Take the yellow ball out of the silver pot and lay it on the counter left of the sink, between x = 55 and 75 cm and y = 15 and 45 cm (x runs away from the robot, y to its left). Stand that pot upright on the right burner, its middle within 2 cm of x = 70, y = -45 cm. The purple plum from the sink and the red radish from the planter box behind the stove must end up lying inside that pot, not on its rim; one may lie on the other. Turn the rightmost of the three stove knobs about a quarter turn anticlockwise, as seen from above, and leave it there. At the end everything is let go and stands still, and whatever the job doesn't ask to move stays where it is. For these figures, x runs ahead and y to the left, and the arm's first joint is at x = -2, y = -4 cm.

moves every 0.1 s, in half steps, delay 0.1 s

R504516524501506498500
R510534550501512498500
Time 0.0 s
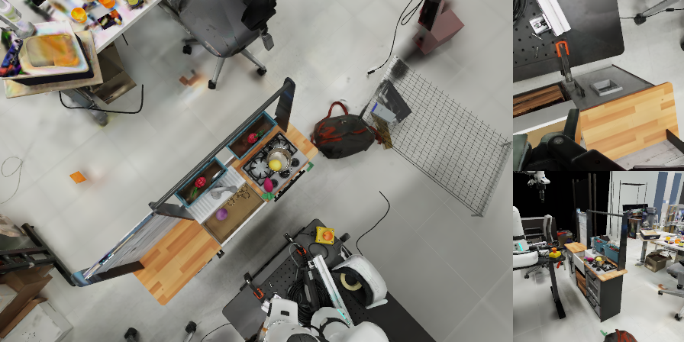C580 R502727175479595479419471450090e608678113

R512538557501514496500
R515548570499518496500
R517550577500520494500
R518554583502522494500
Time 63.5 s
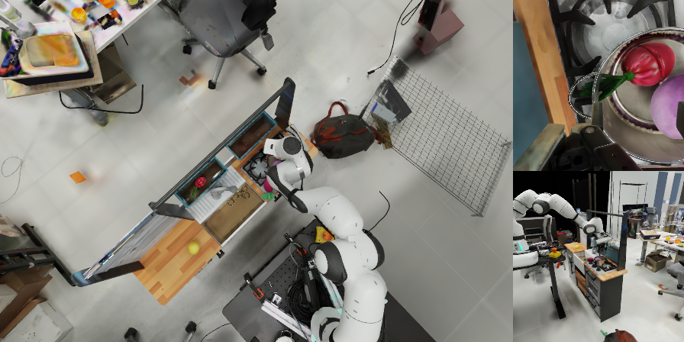C580 R527845335492598515551517416059e570727226

R492486475503560505500
R494484476503560505500
R495484478503560505500
R498484477503560505500
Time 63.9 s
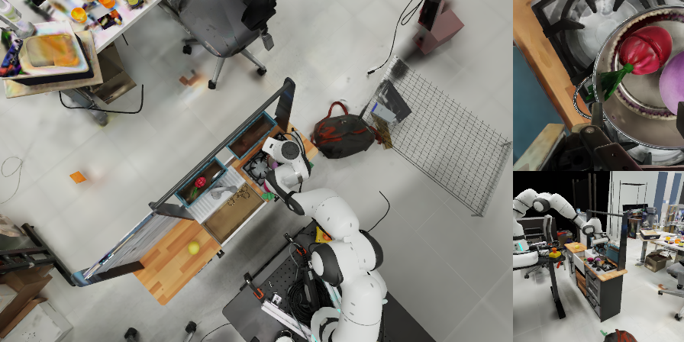C580 R524845334492598519524521405059e567725225

R498486477503560505500
R496486476503560505500
R496486476502560507500
R496486476502562507500
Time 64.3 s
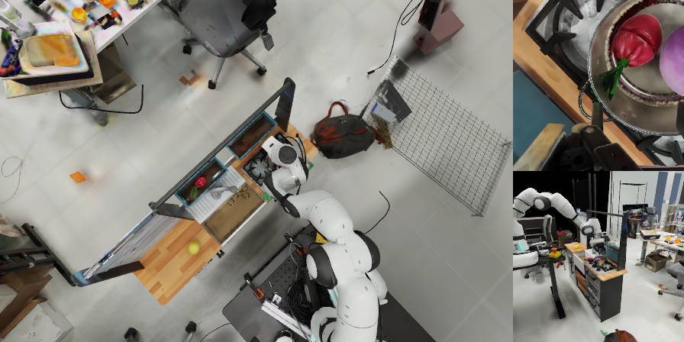C580 R523845333493597523496523403059e563723225

R498486477502562507500
R498486477502560507473
R498486477504560507473
R498486477504560507476
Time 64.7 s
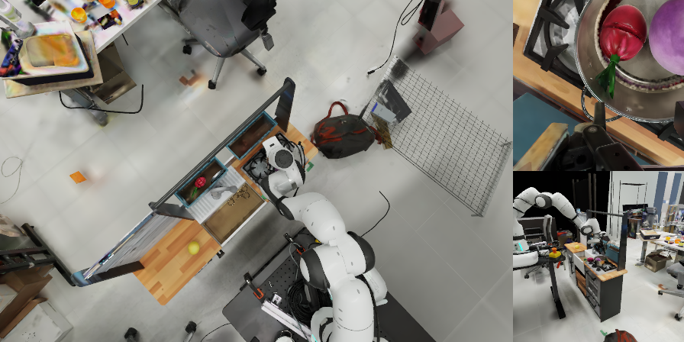C580 R521845333494596527468524408051e558722223

R498486477504560507486
R498486477502560507495
R498486477502562507500
R498486477502562507500
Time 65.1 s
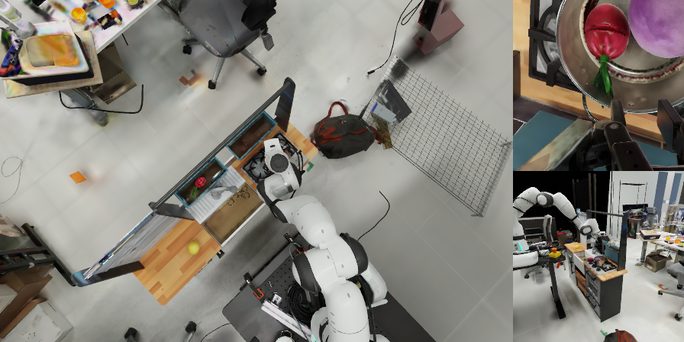C580 R519845332498595530442524422032e553721222

R498488477504560507500
R498488477504560509500
R498490477504560509500
R498490477504562509500
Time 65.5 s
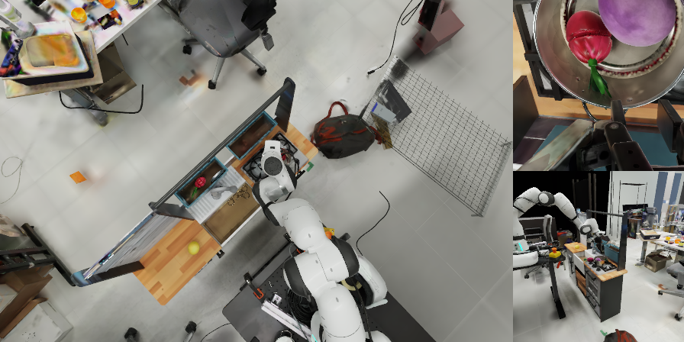C580 R517845332502594533422521442031e546721219

R497490479504562509500
R497492479504560509500
R497496479502560509500
R497500479502560509500
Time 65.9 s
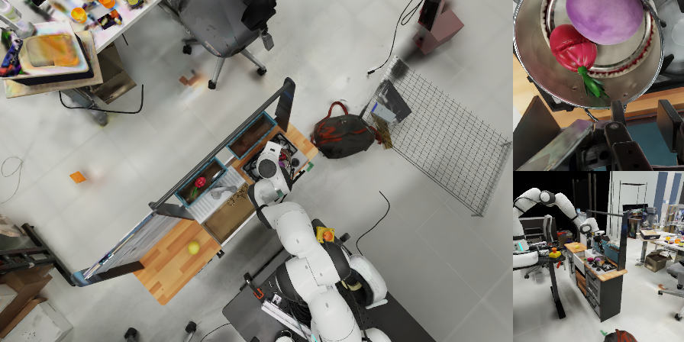C580 R514844331505594535406516470031e539720216

R499502479502562507500
R499508481502562507500
R496512483500562506500
R502534492501550504500
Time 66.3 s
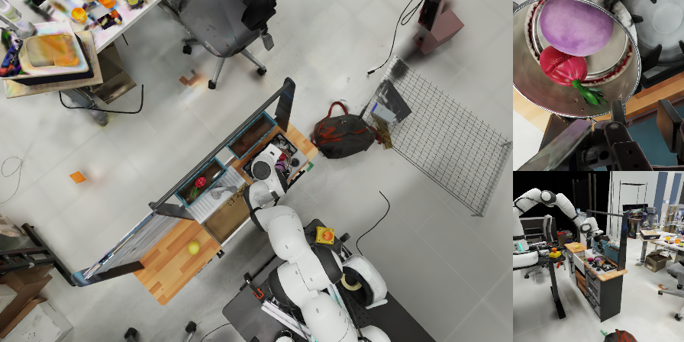C580 R512843329509593535401512494031e535721214

R510550503499536502500
R514558510500526500500
R519558513499518498500
R517550515499512498500
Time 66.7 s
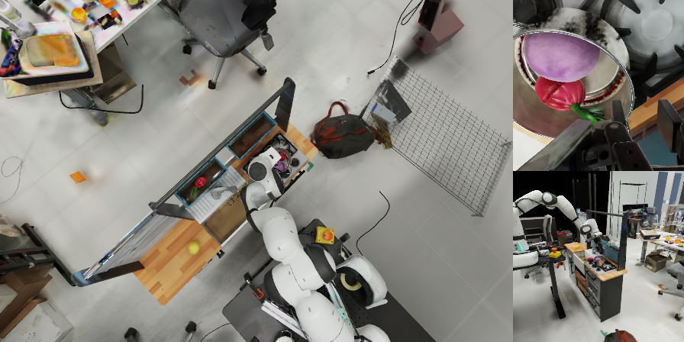C580 R512849329512594533401509510031e531725213

R513540514499510498500
R513532514498508499500
R513526514498508499500
R512524511498508499500
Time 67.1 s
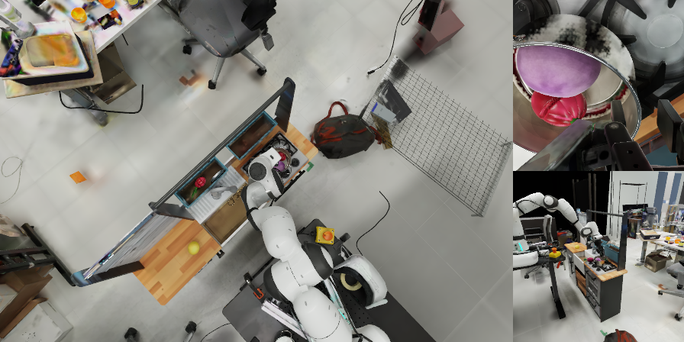C580 R513854330513593534401509511031e531731215

R512524509498508499500
R511526507498508499500
R509522504496508499500
R509516504496506499500
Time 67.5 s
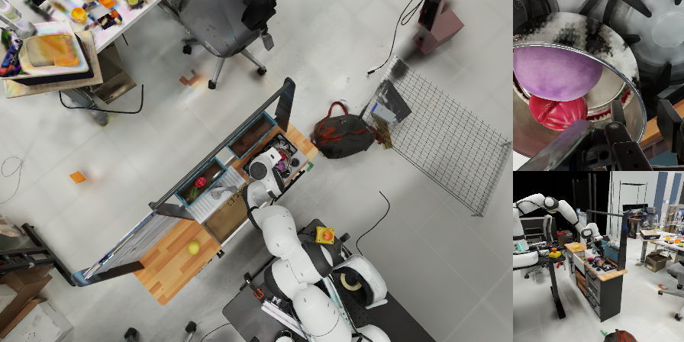C580 R514857331513593534401509512031e532734215

R508510502496506499500
R508508500496506499500
R509506498496508499500
R509506498496508499500
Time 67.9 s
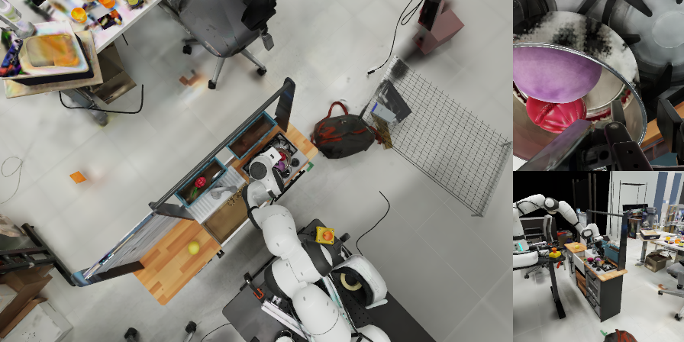C580 R514858332513593534401509512031e532735216

R508506500498506499500
R506504502
R502504501
hold
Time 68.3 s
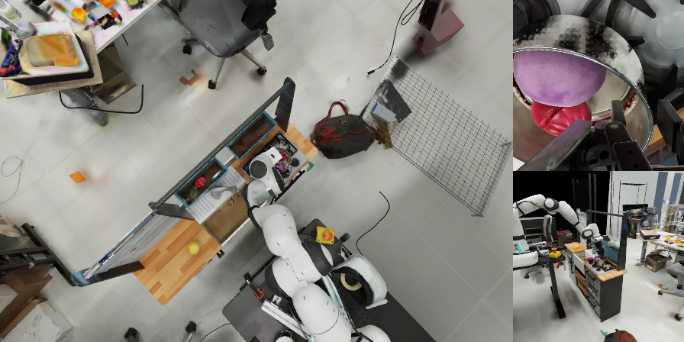C580 R515858332514594532402510514031e532736216

hold
hold
hold
hold
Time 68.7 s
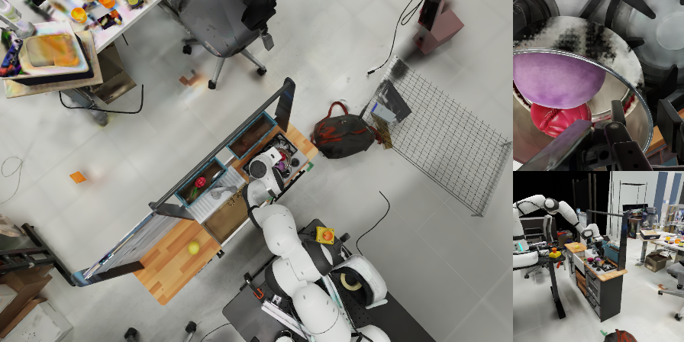C580 R514859332514594532402510515031e532736216

R501498498500500500468
R501498498500500500468
R501498498500500500472
R501498498500500500481
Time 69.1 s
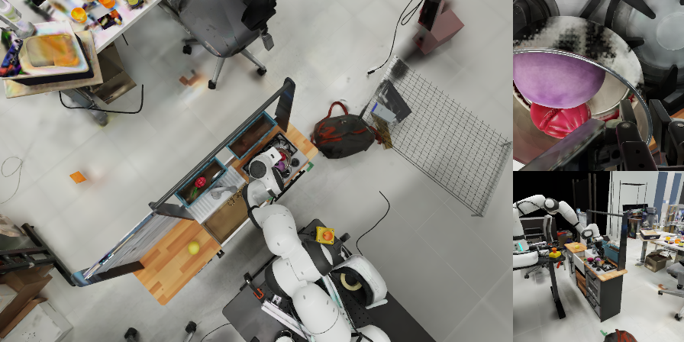C580 R514859332514593533402510514014e532736216

R501498498500500500490
R502500499500500500492
R502500499500500500492
R502500499500500500492
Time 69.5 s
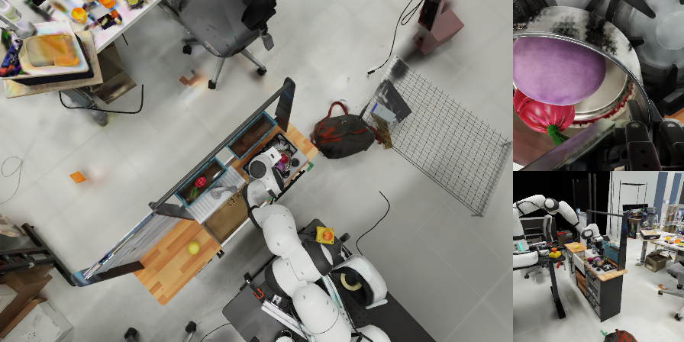C580 R514859332514593533402510514008e532736216

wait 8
R502474501500492500492
R504450501500484500492
R505448503500468500492
R505452503498454501492
R505464503498446501492
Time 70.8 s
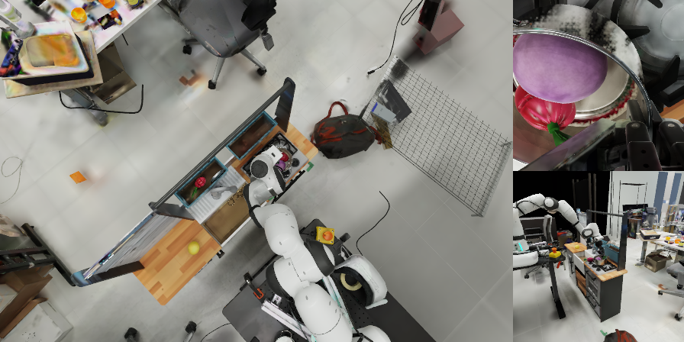C580 R515856333512593534401510507007e534734217

R507476504498442501492
R505482503500440500492
R503486503500440500492
R501486502500438500492
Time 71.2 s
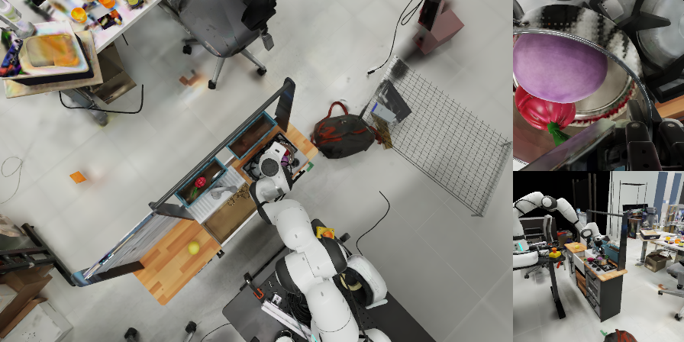C580 R517854334502594535402510481007e542730220

R501486504502438501492
R503486505502438501492
R504486507502440501492
R506486508502440499492
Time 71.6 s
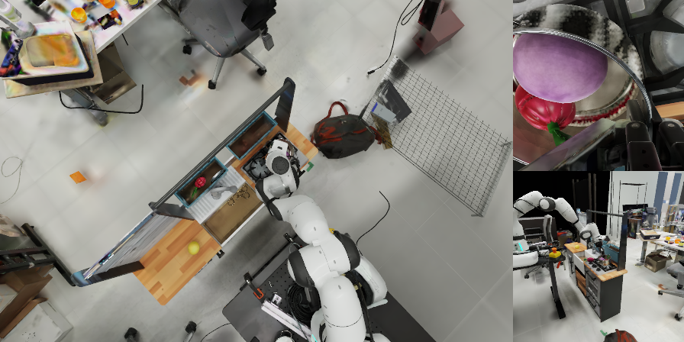C580 R518854335492594533412509454007e552729224

R506488510502440499492
R506498510502442499492
R504510509501442498492
R502522509502458499492
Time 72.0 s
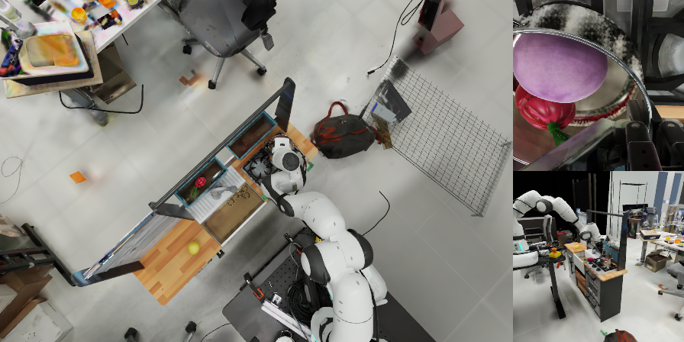C580 R519852336483594530428509431007e562729226

R499528512502472499492
R495532513502482499492
R491532512502488499492
R492530514502490499492
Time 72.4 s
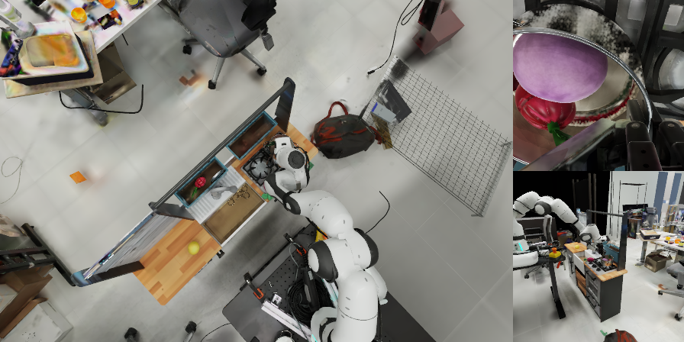C580 R520855336479594527438509422007e567732227

R494526515502492499492
R498518516502492499492
R498512516502494499492
R498508516
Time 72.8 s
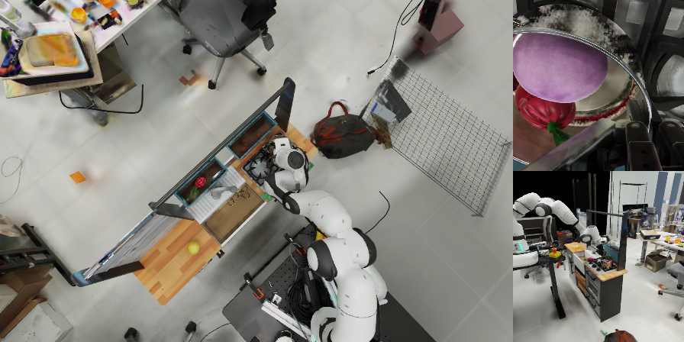C580 R520858336478594527440509421007e567735227

R498506514
R496506514
R497506510
R498506508
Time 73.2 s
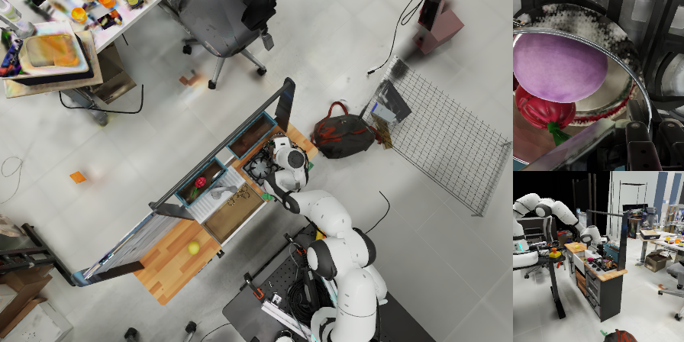C580 R520858337478594527441509420007e567736227

R497504503
R498502501
hold
hold
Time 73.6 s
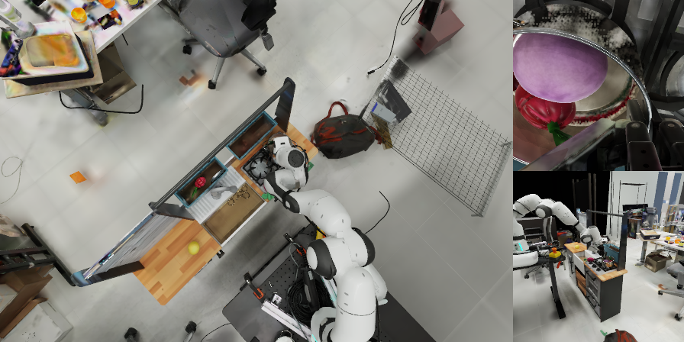C580 R520858338478593528441510420007e566737227

hold
hold
hold
hold
